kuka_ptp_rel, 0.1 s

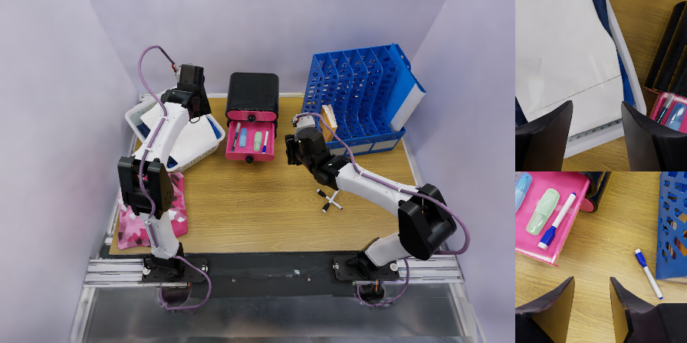R joints 37 85 54 -1 17 10, 363 -84 165, 82 26 -50, 30 -95 0, 37. L joints -12 108 102 -41 -19 -21, 488 251 216, 69 19 -70, 29 -96 2, 52. Camera -170 42 962, 49 0 -87, -1 -100 0

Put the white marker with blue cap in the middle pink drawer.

R: PTP_REL {A1 -2.53, A2 -1.47, A3 -2.40, A4 2.10, A5 -4.22, A6 -2.37}
R: GRIP(36.4)
L: GRIP(52.3)
